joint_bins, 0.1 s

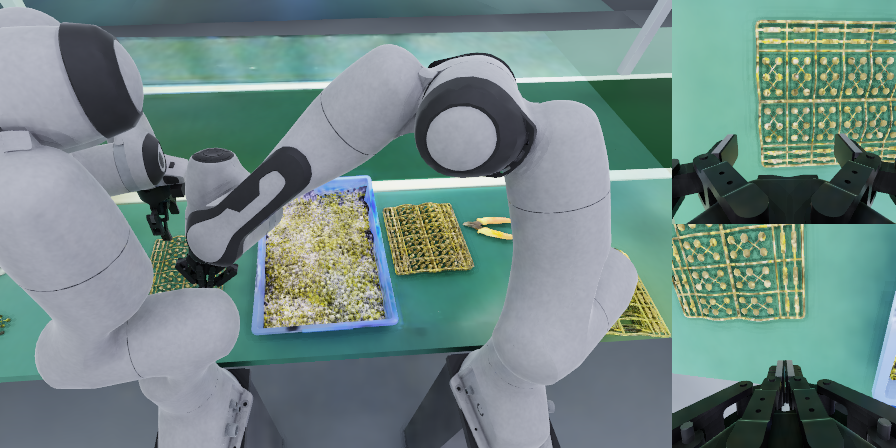R joints 36 30 33 -116 6 148 14, 206 303 113, -24 24 -94, -4 -97 -24, 1. L joints 8 4 8 -148 1 149 60, 411 423 97, -6 0 -100, -100 -1 6, 85. Camera -236 50 858, 63 -4 -77, -7 -100 0

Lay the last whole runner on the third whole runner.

134 134 125 137 125 126 132 1 131 131 130 130 127 129 134 255
